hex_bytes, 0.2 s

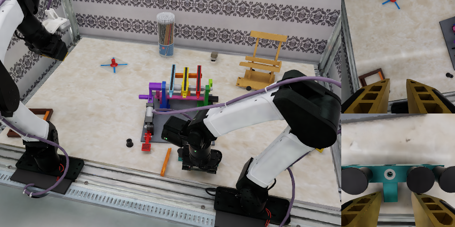R 85 740 514, 8 97 24, 98 -4 -18, 41. L -351 506 766, 16 91 38, 92 0 -39, 22. Camera 755, 0 70 71, 100 1 0

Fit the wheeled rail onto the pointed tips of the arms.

8007FA80080B7FE8008BB8088077F67FD800807C66
